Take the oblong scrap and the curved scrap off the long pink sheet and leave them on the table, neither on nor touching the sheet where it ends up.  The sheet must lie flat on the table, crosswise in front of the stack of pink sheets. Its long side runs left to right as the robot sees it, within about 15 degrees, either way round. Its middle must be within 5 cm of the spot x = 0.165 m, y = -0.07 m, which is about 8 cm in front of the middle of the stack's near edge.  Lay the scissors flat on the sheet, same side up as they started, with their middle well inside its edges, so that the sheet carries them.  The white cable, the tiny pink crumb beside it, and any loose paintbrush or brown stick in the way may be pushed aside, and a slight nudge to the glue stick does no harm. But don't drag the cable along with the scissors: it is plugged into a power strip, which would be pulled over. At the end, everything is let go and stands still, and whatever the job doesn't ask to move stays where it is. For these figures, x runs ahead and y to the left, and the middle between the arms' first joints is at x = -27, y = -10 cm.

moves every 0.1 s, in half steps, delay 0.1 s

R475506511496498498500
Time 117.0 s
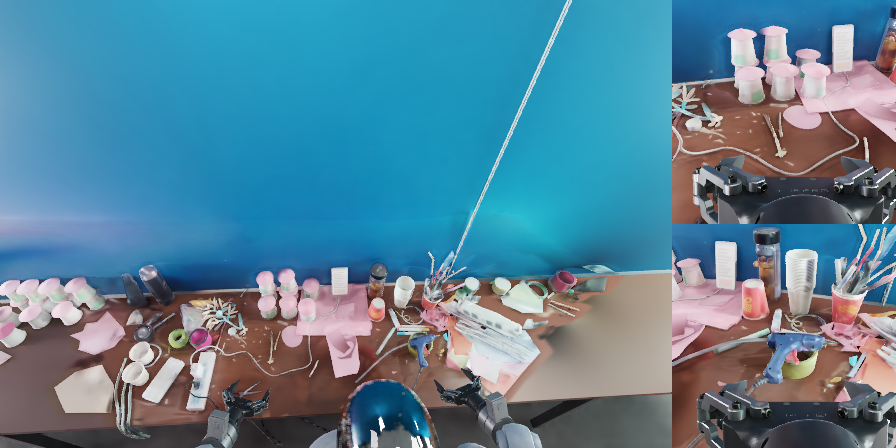C546 R591777346473557577595501532103e601733200 L431777339518555581598500479104e453745194

R451514521492496496500
R420514536490492495493
R406518543488492493493e643484598
R397516549488490493491e716430655
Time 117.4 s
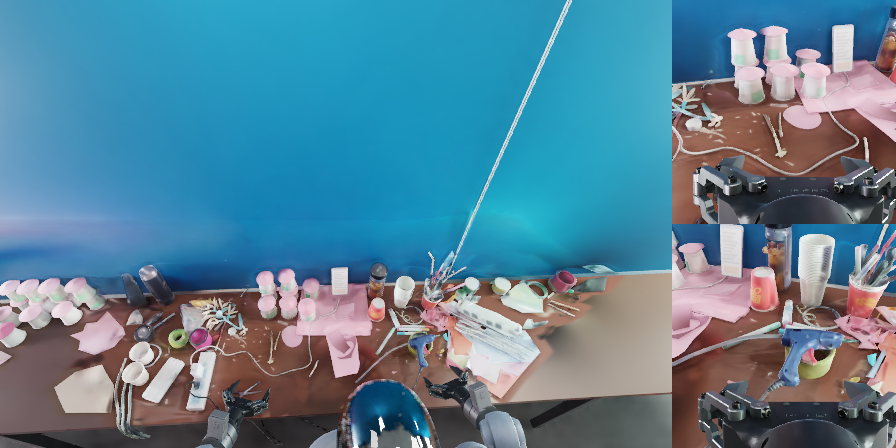C546 R581781352474563573594500533100e610736210 L431777339518555581598500479104e453745194

R392532536481488489494e709424711
R392536536481488487493e650454746
R398532541483486487495e585484747
R407526547485488487493
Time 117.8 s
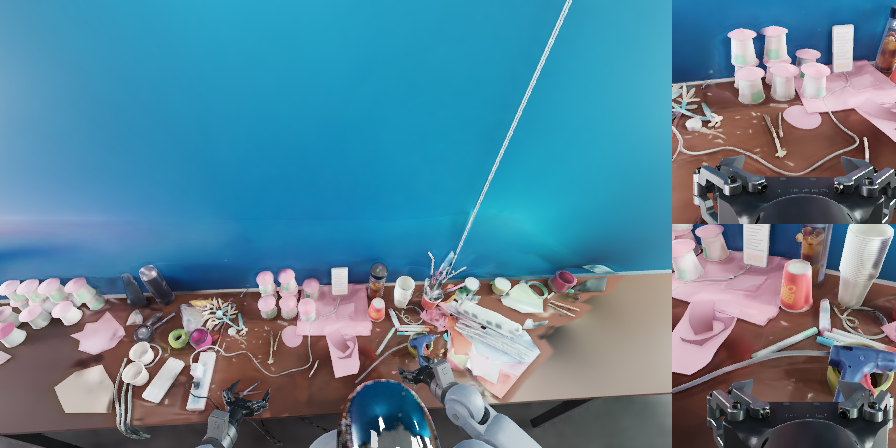C546 R560786360473572563592501539091e642727247 L431777339518555581598500479104e453745194

R407524551487490489495e493514712
R403524555487490489492e469506713
R399524559487490487495e447504708
R399522563487490487493e428498693
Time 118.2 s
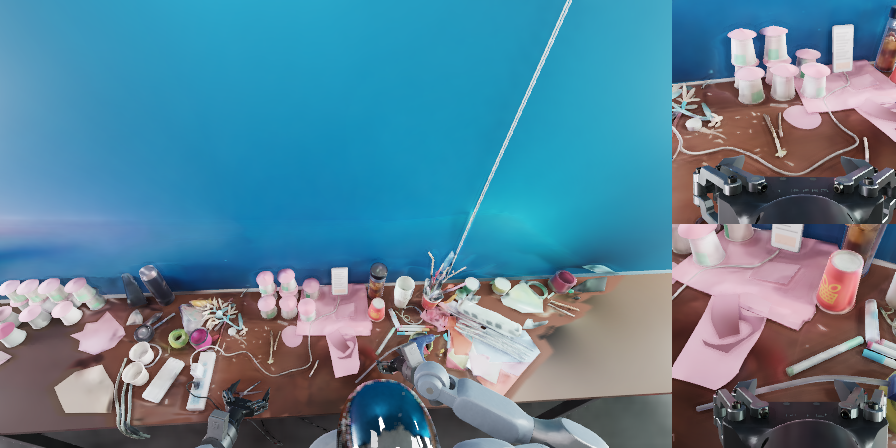C546 R541792367474581552590501544083e641729286 L431777339518555581598500479104e453745194

R403518563489490489495
R413522560489494489492
R411526553487494489494
R413524554487494489493e406460617
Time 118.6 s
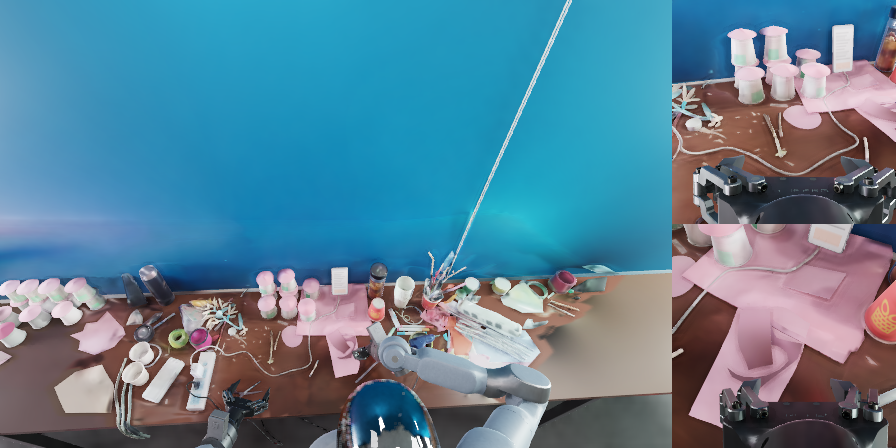C546 R520797377476588541586500550074e624729319 L431777339518555581598500479104e453745194

R417524556488494491495e402450605
R433520551492496492495
R450518541492498492500
R463514528492498496500e443458547
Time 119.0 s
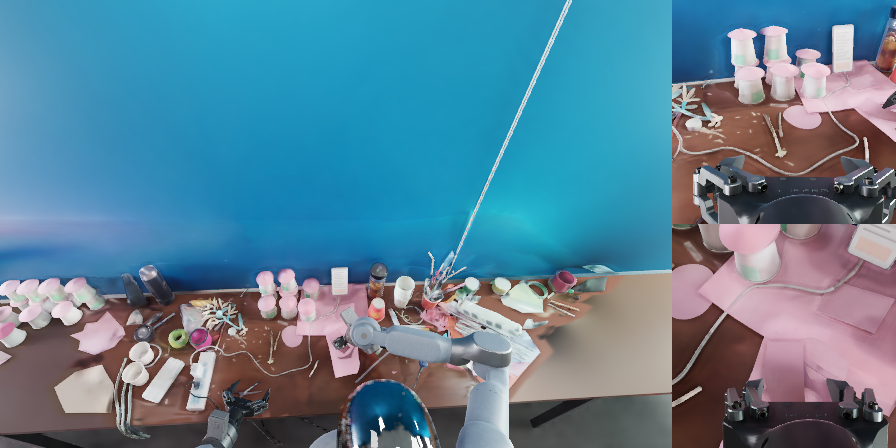C546 R503801385479592532584500554068e606722338 L431777339518555581598500479104e453745194

R471508527496498496500e456456538
R489504517
R496502506
R502502504
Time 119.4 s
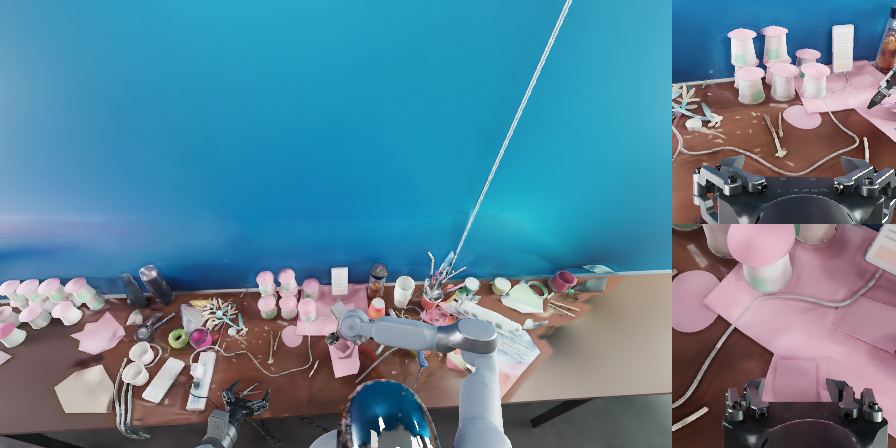C546 R498803388481594529583500555067e598716344 L431777339518555581598500479104e453745194

hold
hold
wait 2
R498504502
R498508504
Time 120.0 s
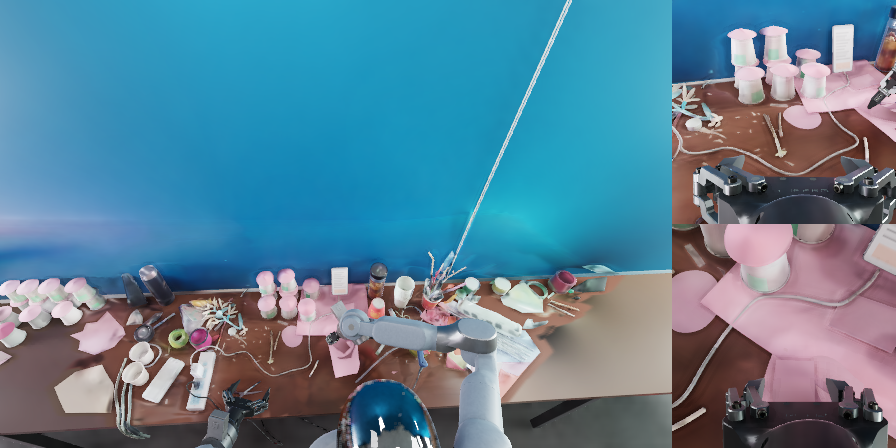C546 R498803389481594529583499555067e598715344 L431777339518555581598500479104e453745194

R498512504500502500500e491472514
R498516502e487462517
R500510508500502498500
R500510506
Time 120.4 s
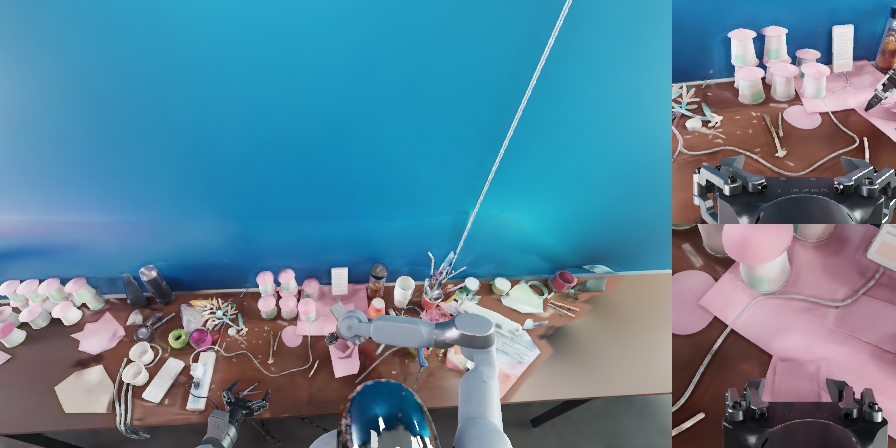C546 R497805389481594529584500554067e596711346 L431777339518555581598500479104e453745194

R500510504e489470511
R500512500500502500500e487460513
R504506504
R502506502
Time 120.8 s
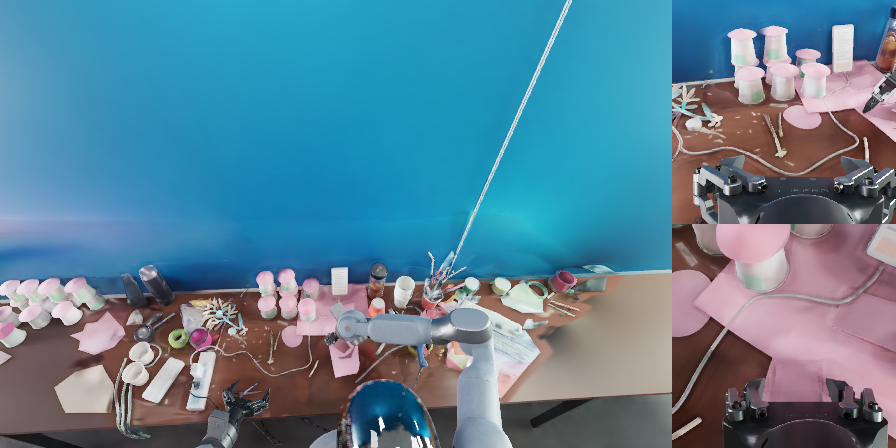C546 R497807390482594530585500553067e593707348 L431777339518555581598500479104e453745194

R500506500e490474507
R500506500e487466511
R502504502
R502506502
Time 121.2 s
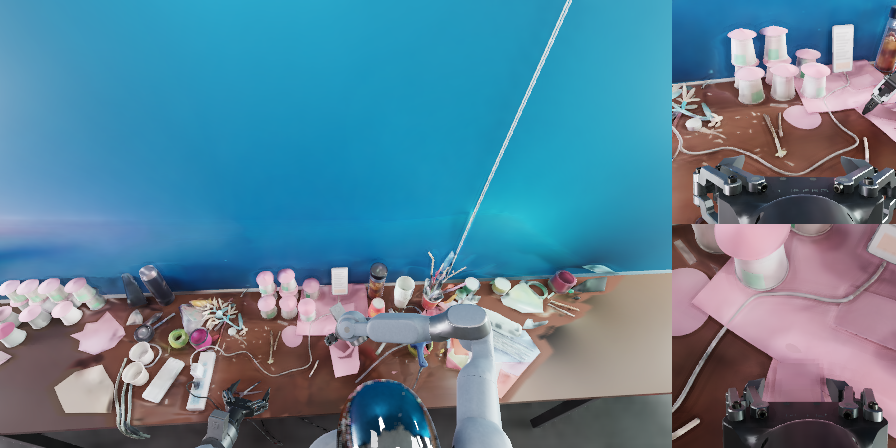C546 R497808390482594530585500553067e592703350 L431777339518555581598500479104e453745194

R500508500
R502510500e488478507
R500500500
R500500500
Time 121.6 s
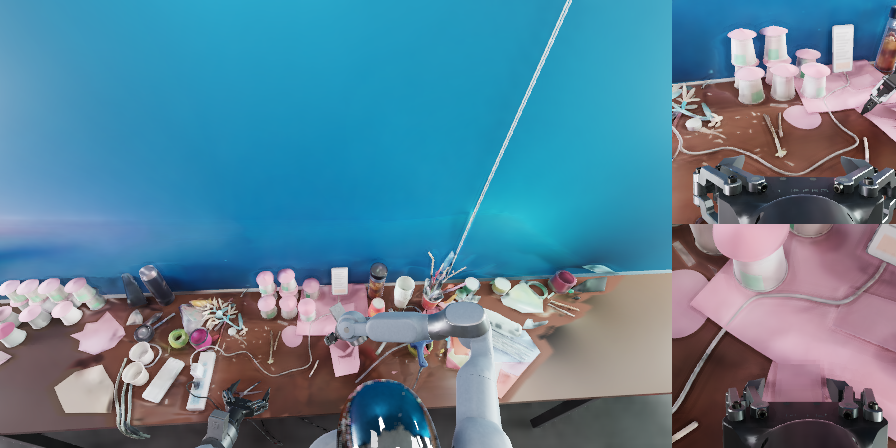C546 R497809391481594530585500553067e591701350 L431777339518555581598500479104e453745194

hold
hold
hold
Re508512496
R502498498500500500485
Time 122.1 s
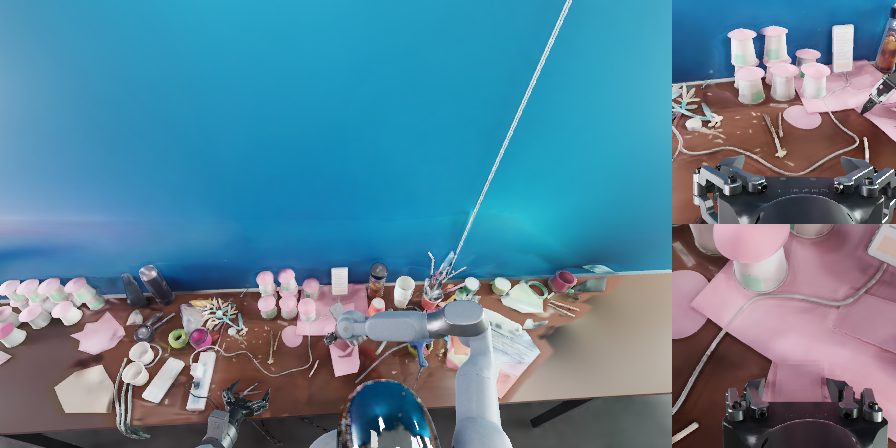C546 R497809391482594530585499553067e590699351 L431777339518555581598500479104e453745194

R500494498500502502485e498480502
R500496498500500502478e496478504
R500498498500498500483
R500502496500498500490
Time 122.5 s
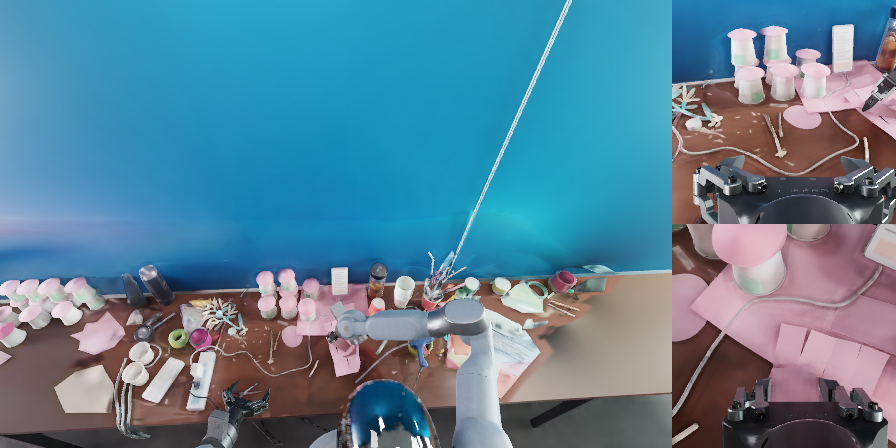C546 R497808391481593530585500553050e590697351 L431777339518555581598500479104e453745194

R500502494500500500493
R500502494500500500493
R500502494498500500493
R500492496498500500486
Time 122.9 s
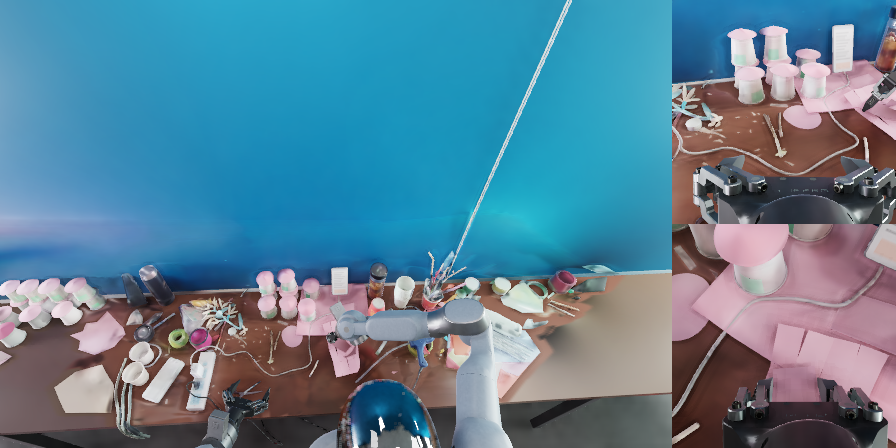C546 R497808391481593530585500553048e590697351 L431777339518555581598500479104e453745194

R500480500
R500456504
R498436506
R496454508e500462502
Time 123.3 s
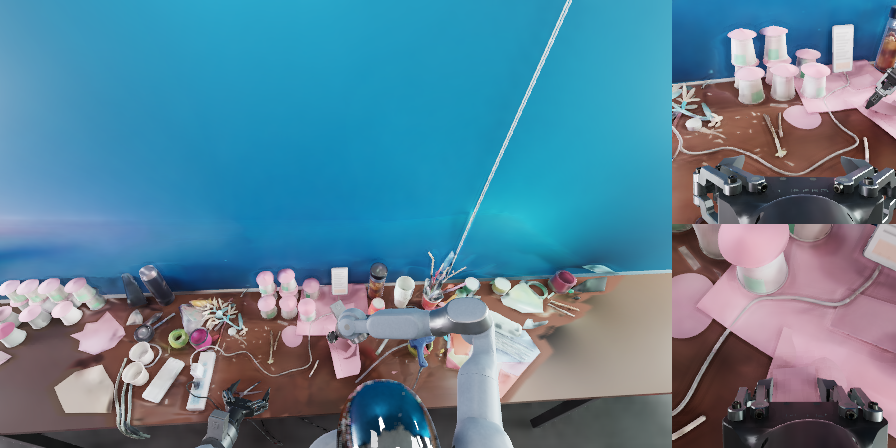C546 R497803390482594529585501553048e591695351 L431777339518555581598500479104e453745194

R498482506e496478502
hold
R498496502
R496496502
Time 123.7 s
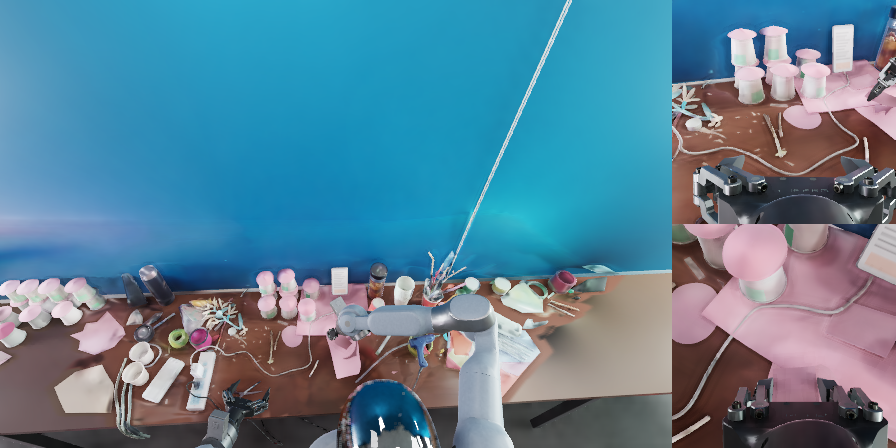C546 R497800390481594529585501553048e591691351 L431777339518555581598500479104e453745194

R496496502
R498496502
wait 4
R497500480502488500490
R496500458502476500490
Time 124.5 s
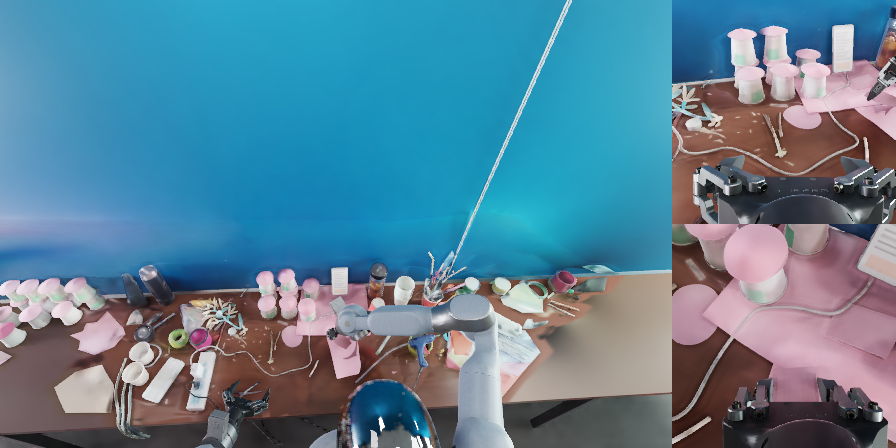C546 R497799390481593530584500554048e591690351 L431777339518555581598500479104e453745194

R498502428498466498490
R498502416498460498490e510464497
R497502410498456500490e506456496
R501502412500456498490
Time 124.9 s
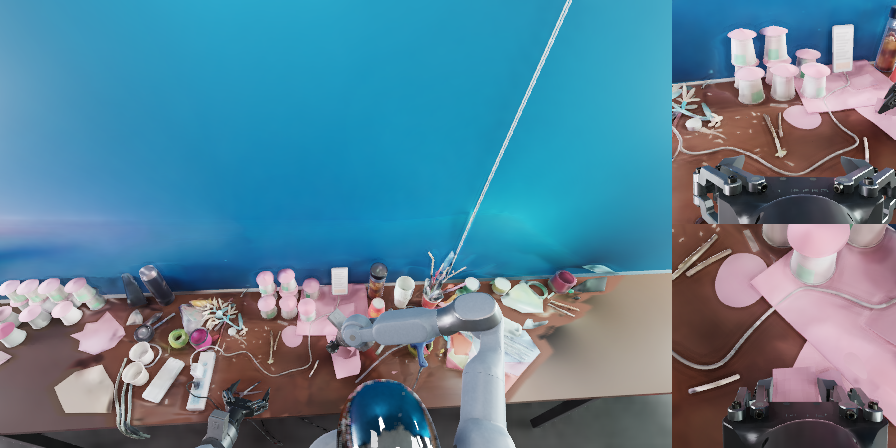C546 R495799376473593524568500574048e594686350 L431777339518555581598500479104e453745194

R503502410500458498490
R499502408498458498490
R501502410498456498490e484456501
R499502412498456500490e474448503
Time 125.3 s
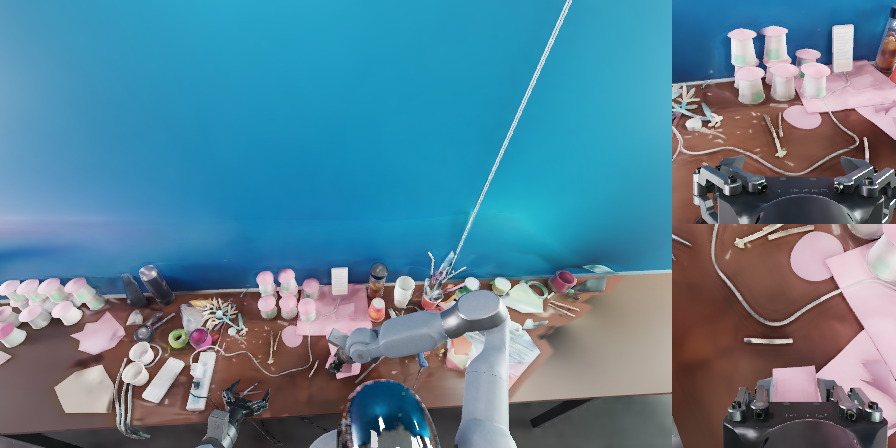C546 R494799359467593515541499591048e595681350 L431777339518555581598500479104e453745194

R498500414500456498490
R501502410500458498490
R500508420498460498490
R502514432498462498490e456468504
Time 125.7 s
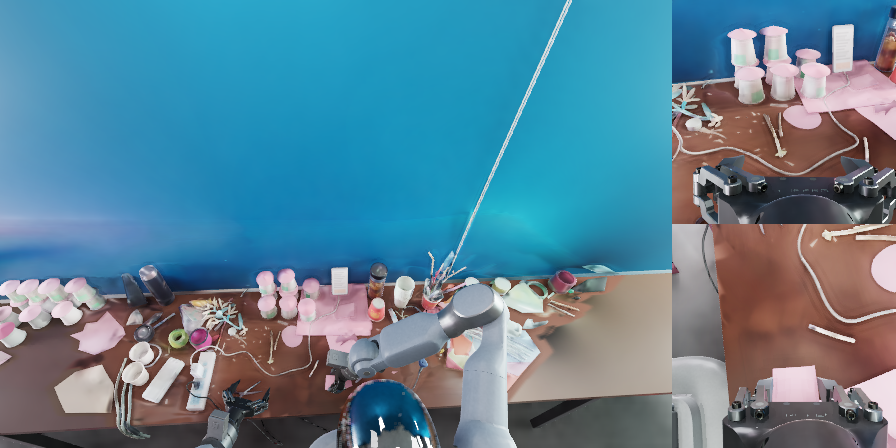C546 R493799342464593505510499599048e590674350 L431777339518555581598500479104e453745194

R500524456500476498490e456478506
R504534470500488498490
R503538480
R505534490
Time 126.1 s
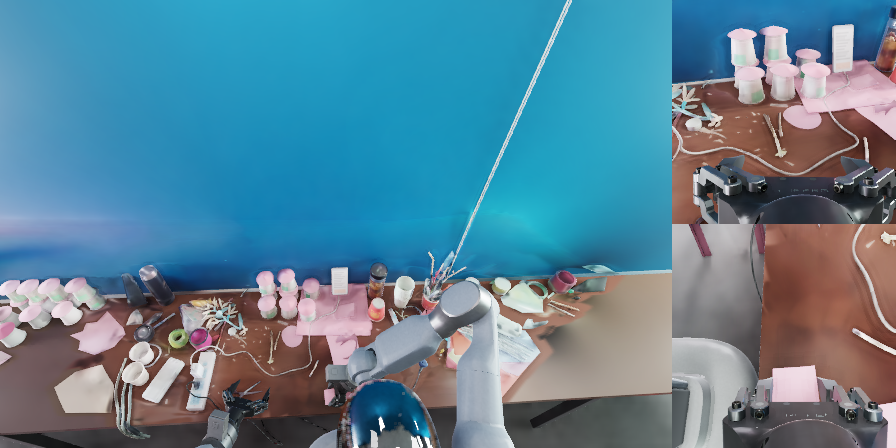C546 R492803333464593499495499600048e583672351 L431777339518555581598500479104e453745194

R502526498
R502522500
R502514502500500500514
R504508500500500500513
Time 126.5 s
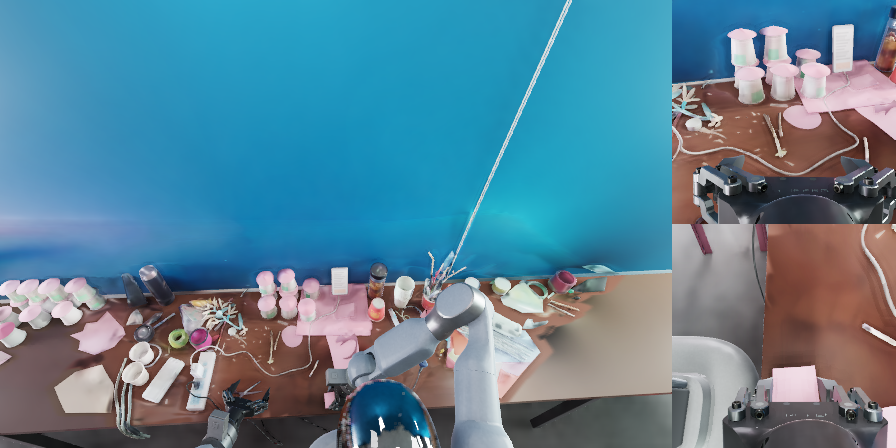C546 R492808332464593499495499600049e582676352 L431777339518555581598500479104e453745194

R502504500500500500510
R504504500
R504504500
R504502500
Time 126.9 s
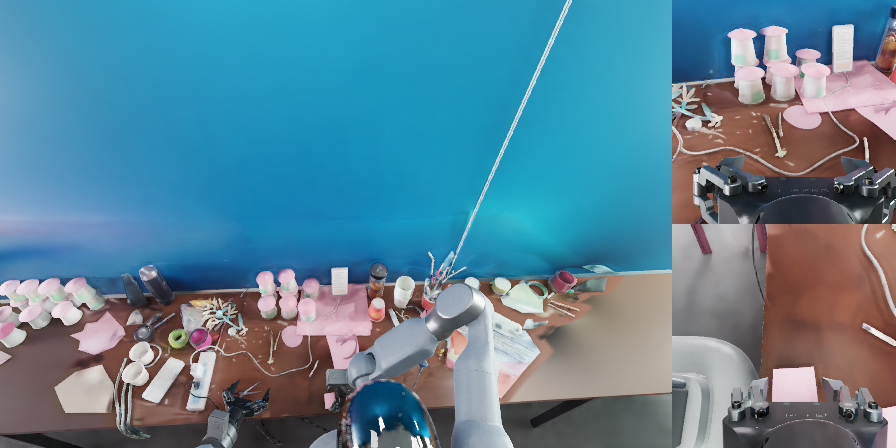C546 R492808332464593499495499600059e582675352 L431777339518555581598500479104e453745194

R502502500
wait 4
R502472506
R505446512
R513446553500494500493
R526464583500488500493
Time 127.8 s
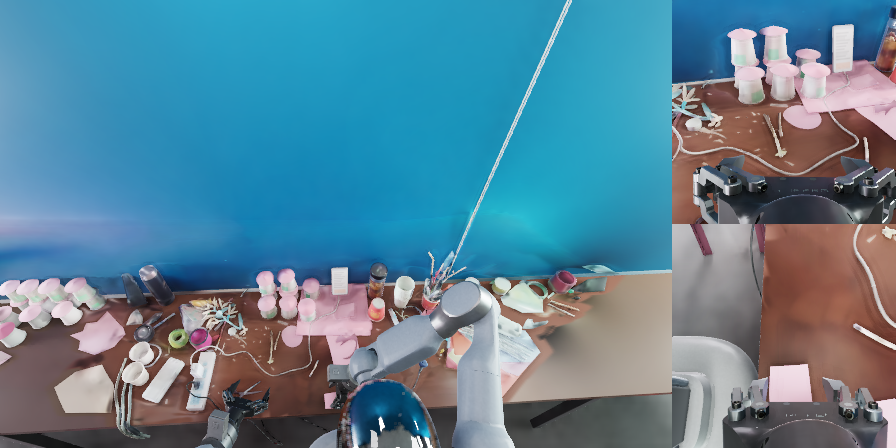C546 R494802334464593497493501600059e585671351 L431777339518555581598500479104e453745194

R534482620504490500488
R536494620504492500491
R538500622504492498487
R538500620502490498491
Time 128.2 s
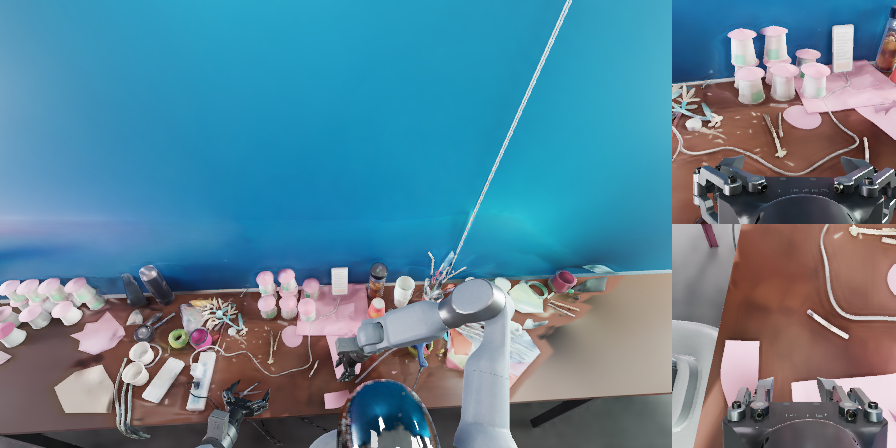C546 R500799354465593494484501599046e589665349 L431777339518555581598500479104e453745194

R536502622502490500489e516526503
R536506622504490500493e516540507
R529510602502496502500
R522510587502496500500
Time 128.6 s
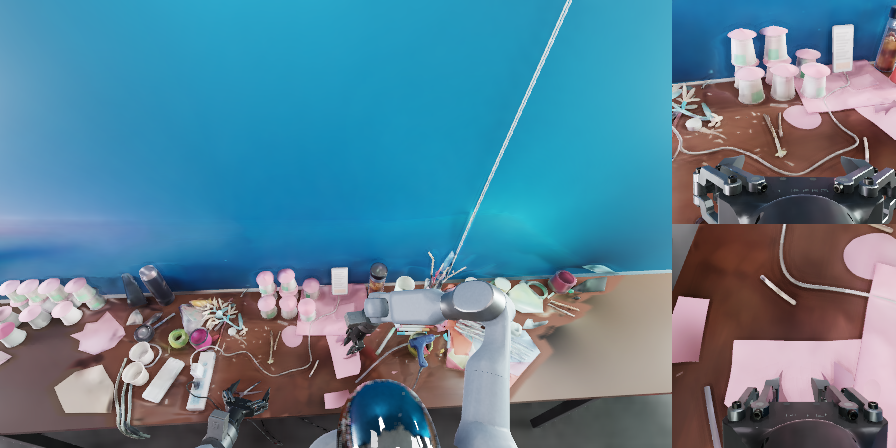C546 R508800376466594491476500597034e590669349 L431777339518555581598500479104e453745194

R517512563
R512510549502496500500e500530506
R505506524e506522502
R495500510
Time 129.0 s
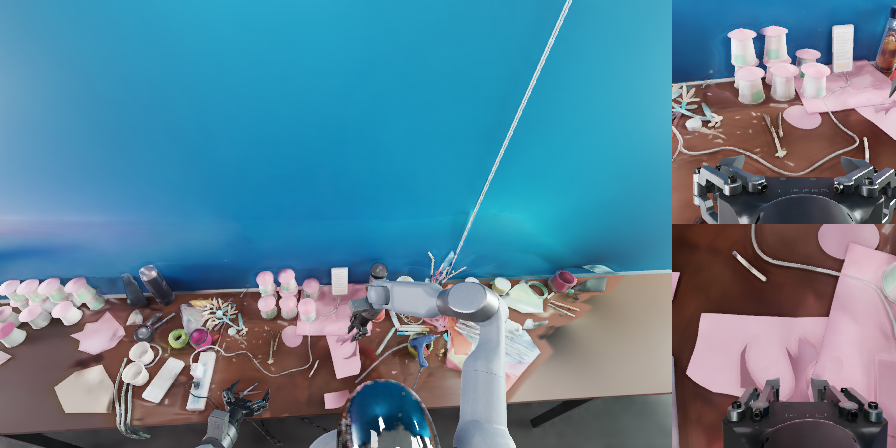C546 R512803388467594491472500596033e589673350 L431777339518555581598500479104e453745194

R494498500
R496498500
R496498498
R496498498
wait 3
R498504498
R498510498500502500500
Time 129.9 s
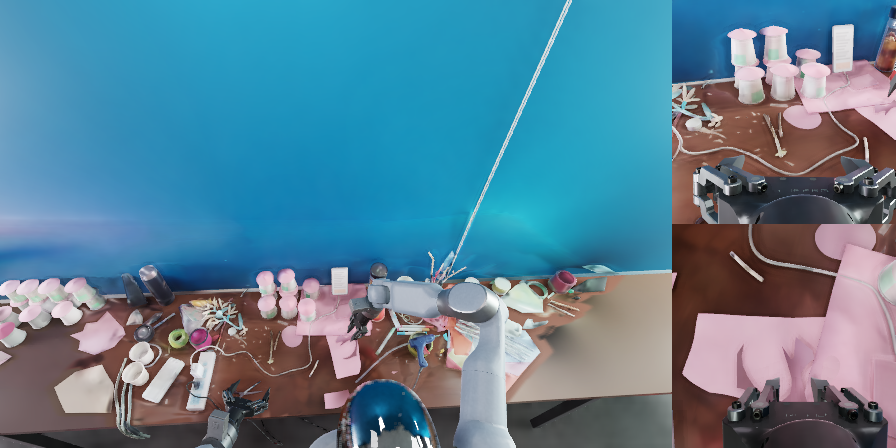C546 R511803388466594491472499596033e589674351 L431777339518555581598500479104e453745194

R498512496
R500512494500504500500
R498512494
R500514492
